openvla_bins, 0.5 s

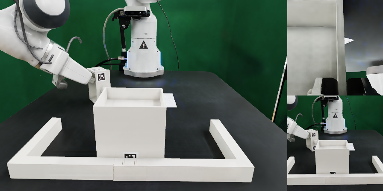R -172 -54 673, 70 41 59, -53 -27 81, 4. Camera 244, 1 -94 -33

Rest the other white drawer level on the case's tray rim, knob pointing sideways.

138 87 92 142 144 160 0
